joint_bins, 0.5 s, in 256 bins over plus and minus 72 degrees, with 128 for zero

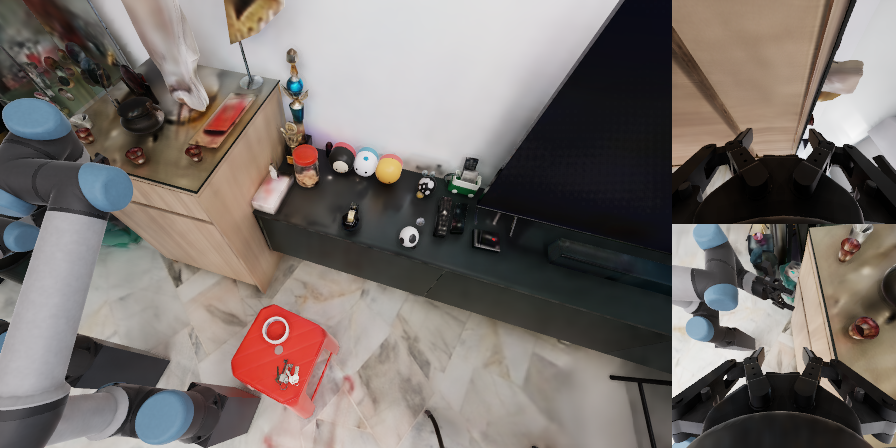R joints -168 -94 74 -78 -65 -71, 408 80 547, 4 44 -90, 100 -9 0, 60. L joints -175 -105 126 -27 -230 89, 455 266 385, 82 -57 7, -9 0 100, 85. Camera 174 -657 1122, 50 17 -85, 32 -95 0

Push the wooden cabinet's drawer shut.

done
